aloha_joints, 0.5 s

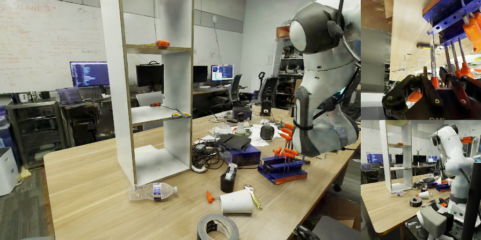R joints -4 35 -46 -140 -2 209 32, 387 -511 192, 28 -68 -68, 92 40 -2, 28. Camera 86 453 536, 78 -56 -28, -59 -81 0
[-0.078, 0.608, -0.799, -2.441, -0.026, 3.643, 0.564, 0.34]

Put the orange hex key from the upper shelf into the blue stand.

[0.192, 0.441, -1.002, -2.626, 0.044, 3.615, 0.470, 0.34]
